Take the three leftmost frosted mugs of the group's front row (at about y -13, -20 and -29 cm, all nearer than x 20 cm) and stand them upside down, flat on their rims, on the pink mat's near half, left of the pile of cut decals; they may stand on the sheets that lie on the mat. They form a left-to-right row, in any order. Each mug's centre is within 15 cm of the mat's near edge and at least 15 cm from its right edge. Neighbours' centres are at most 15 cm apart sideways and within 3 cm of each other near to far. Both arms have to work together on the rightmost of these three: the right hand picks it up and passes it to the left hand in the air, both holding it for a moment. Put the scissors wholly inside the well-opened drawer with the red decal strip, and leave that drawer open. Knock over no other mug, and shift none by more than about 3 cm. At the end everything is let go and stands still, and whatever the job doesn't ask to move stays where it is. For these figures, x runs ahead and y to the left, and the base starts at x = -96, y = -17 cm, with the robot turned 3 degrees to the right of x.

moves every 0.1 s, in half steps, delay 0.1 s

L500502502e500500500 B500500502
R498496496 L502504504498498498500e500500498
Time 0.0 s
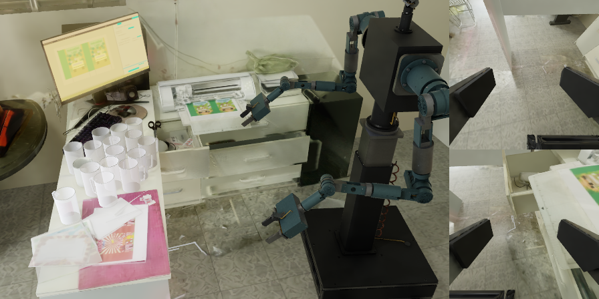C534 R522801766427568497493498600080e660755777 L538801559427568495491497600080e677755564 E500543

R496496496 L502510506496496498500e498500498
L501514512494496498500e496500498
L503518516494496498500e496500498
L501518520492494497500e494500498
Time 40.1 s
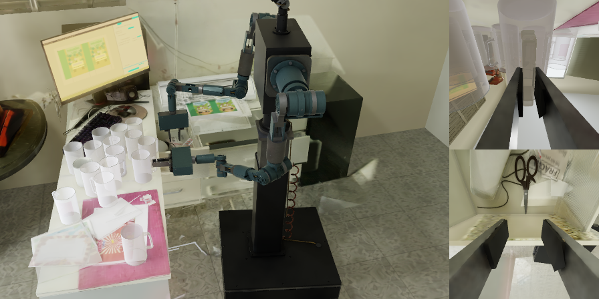C534 R433820748500600500597500524040e518751752 L422780642401500486514501401011e538753585 E500543

R501482482500494500500 L509480491
R501482482500490500500 L509478491
R499484482500486500500 L509478491
R499484482500484500500 L509480491
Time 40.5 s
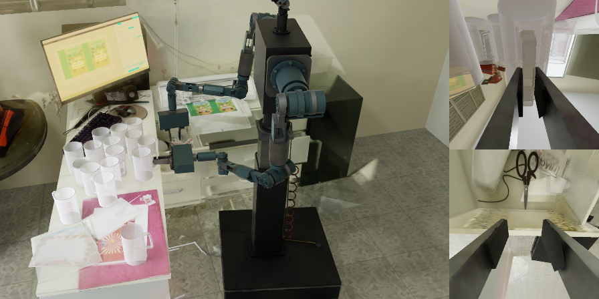C534 R434817744500600500596500529040e519750751 L424775640401500486514501401011e541754582 E500543

R499484480500482502500 L508480493
R499490488500490502500 L506488496
L502498498
hold
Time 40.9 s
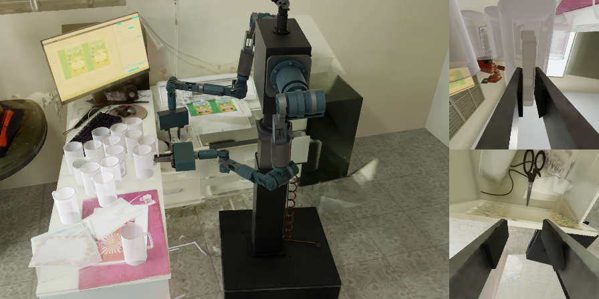C534 R434814741499600500592501538040e518750751 L425772639401500486514501401011e544755580 E500543

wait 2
R501494492500492500500 L501500488514498503490
R499486484500484498500 L501500478526496506490
R497482480500480500500 L500502474530498508490
R497482480500480500500 L500502474530498508490
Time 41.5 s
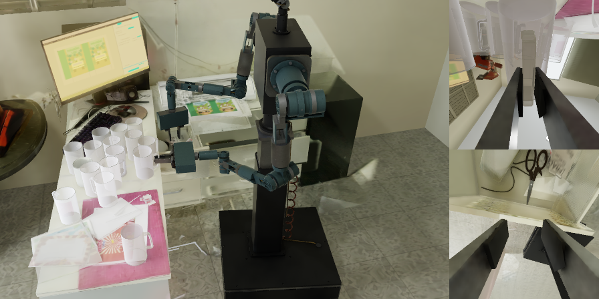C534 R434812739500600500589500545040e518750751 L426772637401499485515514402011e544755579 E500543

R499484480500482500500 L502502472530496508490
R499484480500482500500 L502502472530496508490
R499482480500480500500 L500502472530498506490
R497482480500480500500 L500502474530498506490
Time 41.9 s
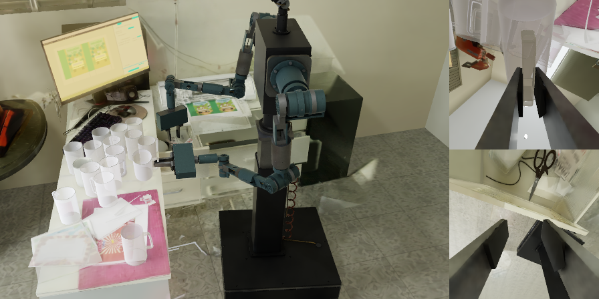C534 R434809735500600500582500557040e516749751 L426772631402497482515537408011e544755576 E500543

R497484480500482502500 L502502472530496508490
R499484480500482502500 L502502472530496508490
R499482480500480500500 L500502474530498508490
R499482480500480500500 L500502474530498508490
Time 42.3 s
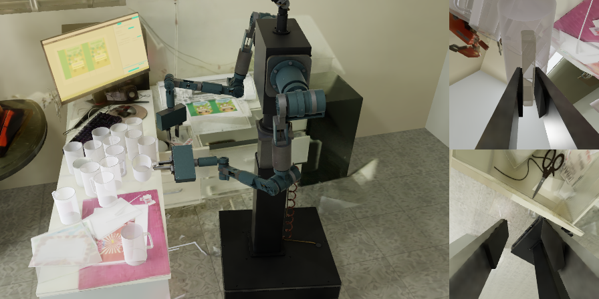C534 R434805730500600500573500568040e515749752 L426773626402496479515558420011e545756573 E500543

R497482480500482500500 L502502472530496506490e512502495
R499484480500482500500 L502502472530496506490e514502495
R499482480500480500500 L502502472530496508490
R499484478502480500500 L500502474530498508490
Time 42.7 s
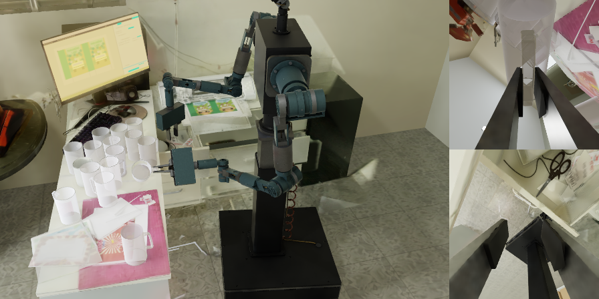C534 R434802726500600499563500578040e512748752 L426773620403496476513575435011e547756572 E500543

R497484478502482500500 L500502474530498506490
R499482478500482500500 L502502472530496506490
R497482480500480500500 L502502472532496508490
R497482480500480500500 L500502472530498508490
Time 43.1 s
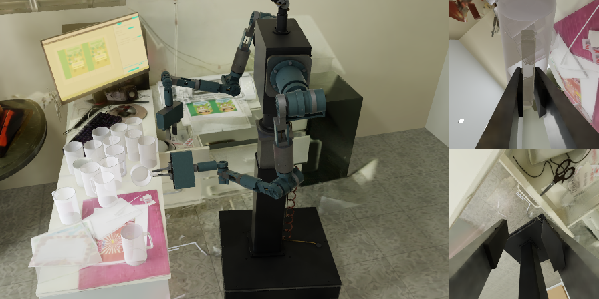C534 R433798722500600500551500586040e510747752 L426773614404497473510589455011e548756569 E500543

R499482480500482500500 L500502472530498508490
R499484480500482500500 L502502472530496508490
R499484480500480502500 L502502474530496508490
R499482480500480502500 L502502474530498508490
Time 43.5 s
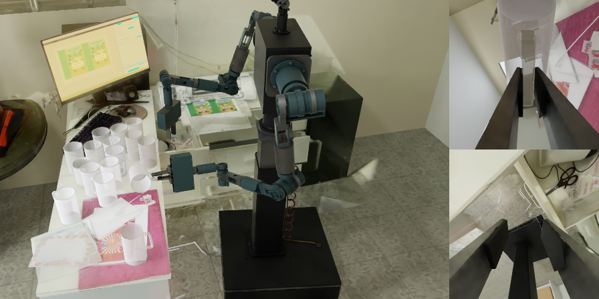C534 R433795718500600500538500592040e507745752 L426774609405498470505597476011e549756567 E500543

R499482480500482500500 L502502472530498508490
R497482480500482500500 L502502472530498508490
R497482478500480500500 L500502474529498510490
R499484478500480500500 L500502474529496510490
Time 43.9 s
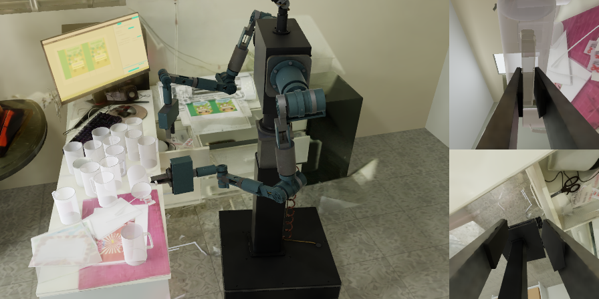C534 R433791714500600500525500597040e505744751 L427774603405498468499600499011e551756564 E500543

R499484480500480500500 L500502472529496510490
R499482480500482500500 L502502472527498512490
R497482480500482500500 L502502472527498512490
R497482478500480500500 L502502472527496512490
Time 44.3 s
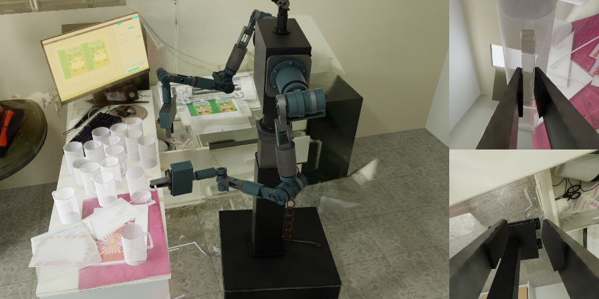C534 R433787709500600500510500599040e502742750 L426775597406498466490597521011e551756561 E500543

R499482478500480500500 L502500474529496514490
R499484478500482500500 L500502474529498514490
R499484480500482500500 L500502472527498512490
R499482480500480500500 L502500472527496512490
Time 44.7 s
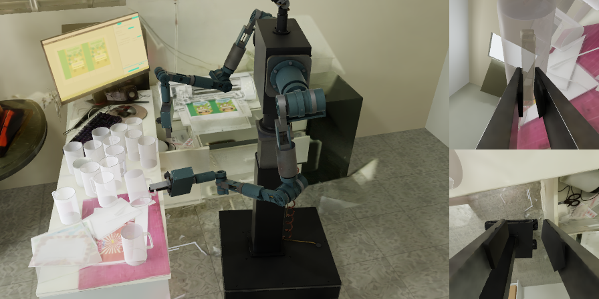C534 R433784705500600500496500600040e499740749 L427775592407497463481589542011e552756559 E500543

R497482480500480500500 L502502472527496514490
R497482478500482502500 L500502472527498514490
R499482480500482502500 L500500472527498512490
R499482480500480500500 L502502472529496512490
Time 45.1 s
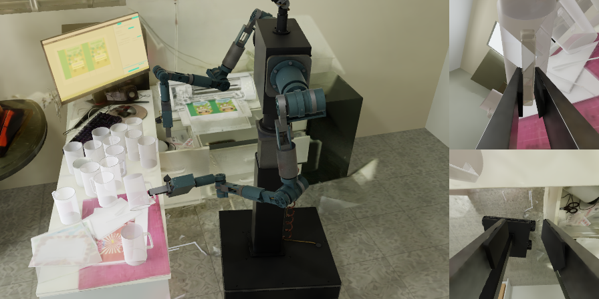C534 R433780700500600500482500598040e496738748 L427775586408496460471576559011e552756557 E500543

R499482478500480500500 L502502474529496514490
R499482478500482500500 L502502474527498514490
R499484480500482500500 L500502474527498512490
R497484480500480500500 L500502472527496512490
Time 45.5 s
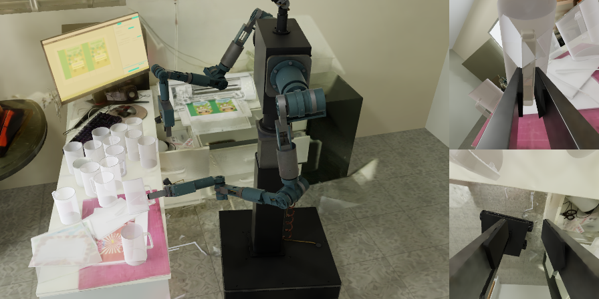C534 R433777696500600500468500595040e494735746 L427775580410496457463558573011e553755555 E500543

R497482478500480500500 L502500472527496514490
R499482478500482500500 L502502472529498514490
R499482480500482500500 L502502472529498512490
R499482480500480500500 L502502472527496512490
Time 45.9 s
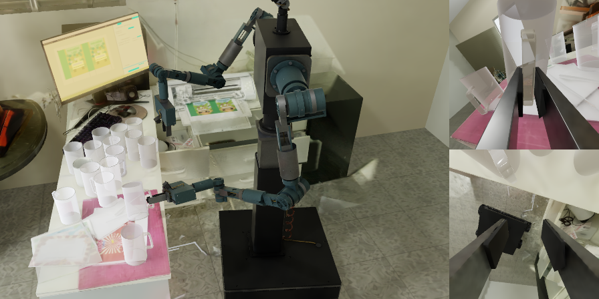C534 R433773692500600500455500589040e491732745 L427776574411497454456537582011e554755554 E500543

R499482478500480500500 L502502474527496512490
R499482478500482500500 L500502474525498512490
R497484480500482500500e480480501 L502504474521498511490
R497484480500482502500e478478503 L504506474519498509490
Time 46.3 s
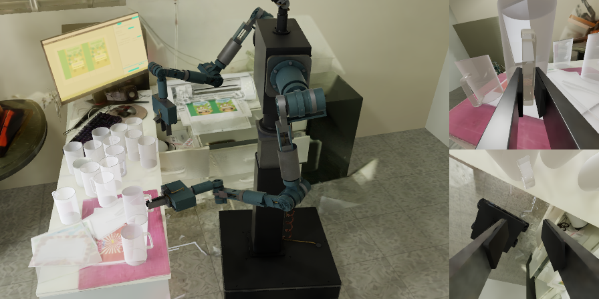C534 R433770687501600500442501582040e488729743 L427776569412498452452516586011e555755552 E500543

R495484482502482502500 L502508474518498507490
R493486480502482500500 L502508474514498507490
R493488478500484500500 L504510476510498505490
R493488478500486500500 L505512478508500503490
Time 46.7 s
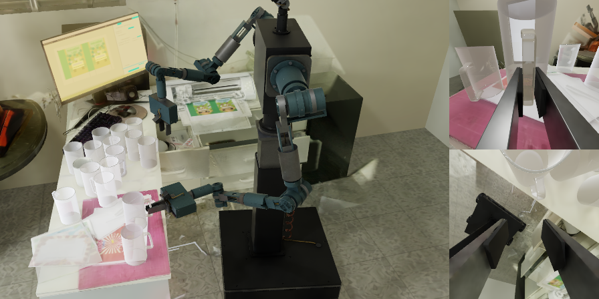C534 R432767683500600501432500573040e484725742 L428778564413499450450502587011e556754549 E500543

R491490477500486500500 L505514478
R489492477500486500500 L506516476
R489492477500486500500e480474495 L503514478
R487492477500486500500e480472497 L505514478
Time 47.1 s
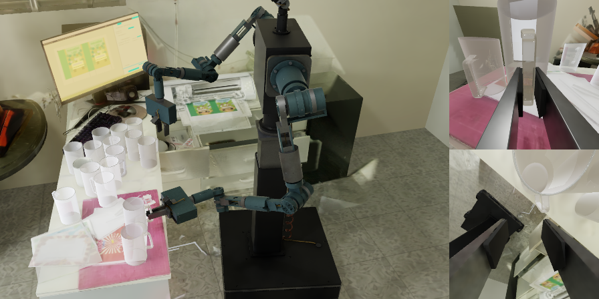C534 R430765678501600500425500566040e482721739 L429780559413499451451499587011e557754547 E500543

R483494481500488502500 L505516482
R485494479500488500500 L503516484
R493496488500492500500 L501510492
R493496488500494500500 L502508496
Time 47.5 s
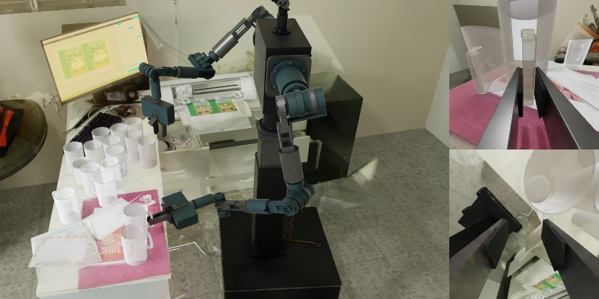C534 R428764674501600500419500558040e479716737 L430784556413500451451500587011e557753545 E500543

R491498483500492500500 L500510498
R491496483500492500500e486478497 L500510498
R493496488500494500500e486478501 L500508498
R491496491500494502500 L500506500
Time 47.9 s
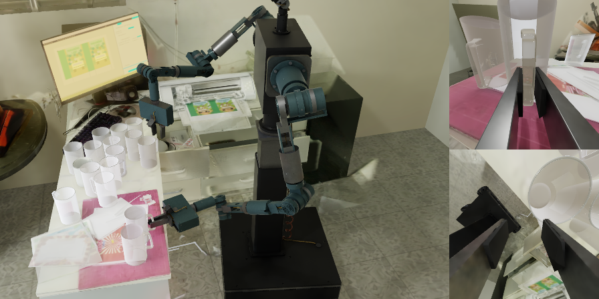C534 R426764670501600500416501554040e477713735 L430787555413500451451500587011e558753545 E500543

R493496490500494500500 L500506500
R493498492500494500500 L500504500
R495498490
R495498490500496500500
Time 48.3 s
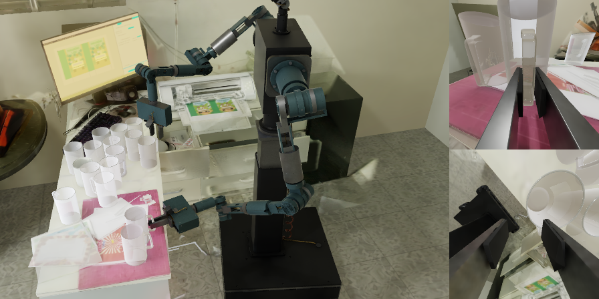C534 R425763669500600500414500551040e476710734 L430787555413500451451500587011e557753545 E500543

R495498492500494500500e488480499
R494498494e488480503
R494498496502496500500
R496496494
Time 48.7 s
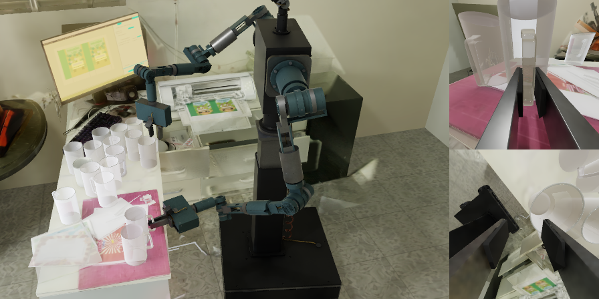C534 R424763667501600500412501547040e475707733 L430787555413500451451500587011e557753545 E500543

R496498496
R496498496500498500500
R496498494500496500500
R496498494
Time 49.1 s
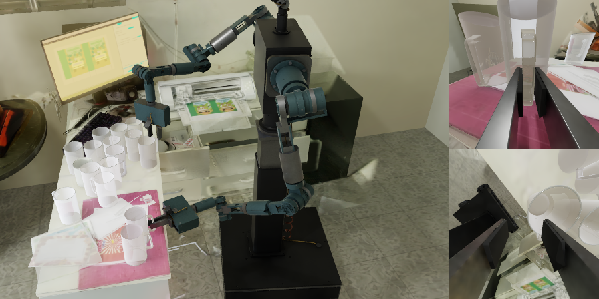C534 R423763666501600500411501546040e474705732 L430787555413500451451500587011e557753545 E500543

R496498494500496500500e492486503
R496498494e492484503
R494498496500496502500
R496500496
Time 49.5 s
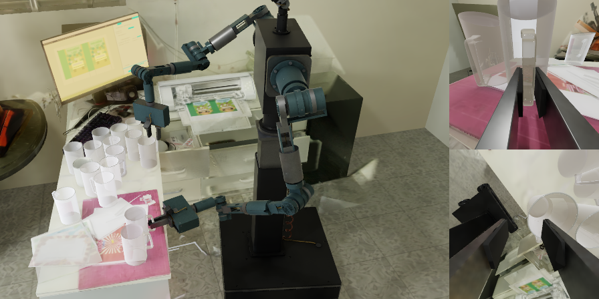C534 R422762665501600500410501544040e473703731 L430787555413500451451500587011e557753545 E500543

R496500496
hold
hold
hold
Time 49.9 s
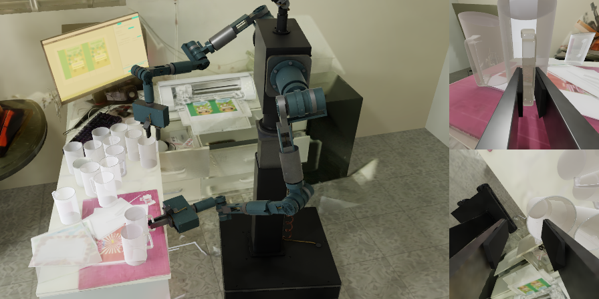C534 R422762664500600500410500543040e473702731 L430787555413500451451500587011e557753545 E500543

hold
R498510502 L500500500502498500535
R496520506 L500500500502498500535
R498526506500498498500 L508500505500500500520
R500526504 L514500507
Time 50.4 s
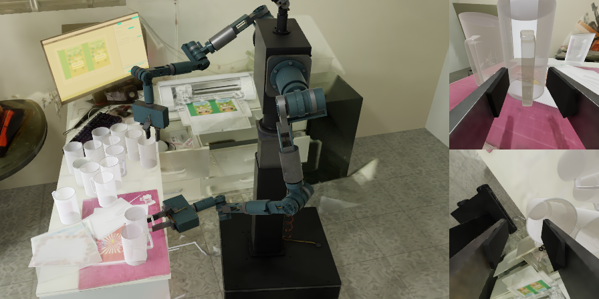C534 R421764664500600499409501542040e473703731 L430787555413500450450500587045e557753545 E500543

R500514504 L510500505
R500514502 L512500505
R500518500 L513500509
R500518500 L513500509
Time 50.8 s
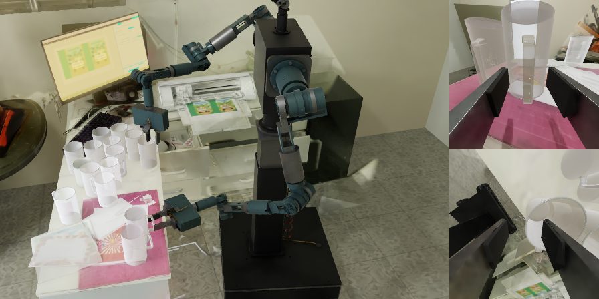C534 R421768664501600499409501542040e474704731 L432786556413500450450499587045e559754546 E500543

R500514500 L512496507
R500514500e495496508 L512494505
R500514500e495496508 L510494505
R500512504 L508496505
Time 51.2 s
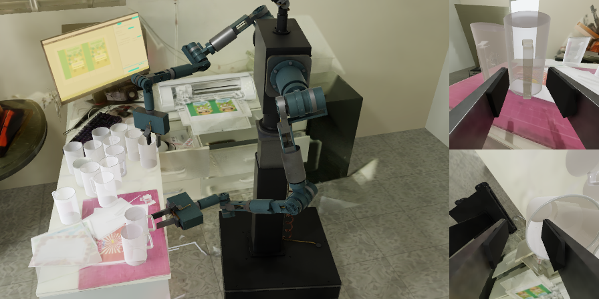C534 R422772664501600500409501541040e474704731 L435785558413500450450499587045e561754546 E500543

R500510500 L508494505
R500508500 L506494502
R500508500 L506494502
R500508500 L504494502
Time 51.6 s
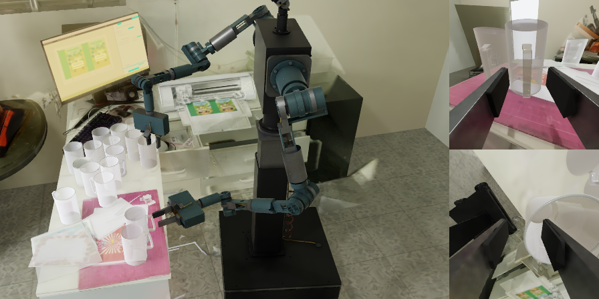C534 R421773665501600499409501542040e474704732 L436784558413500450450499587045e562754546 E500543

R500506500 L504494502
R500506500 L504494502
R500506500 L504496502
L504498500
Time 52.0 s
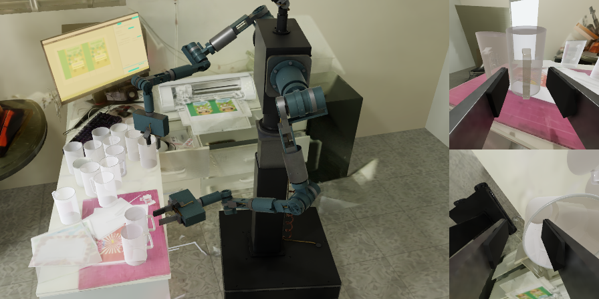C534 R421775665501600499409501542040e474704732 L437783559413500450450499587045e563753546 E500543

L504496500
Re493492508 L504494502
Re493492508 L504496502
R498498504 L504496502
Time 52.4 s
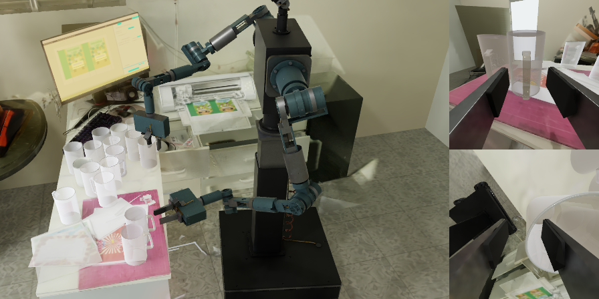C534 R422776665501600500409501542040e474704732 L437782559413500450450499587045e563753545 E500543

L504494502
L504494502
L504496500
hold
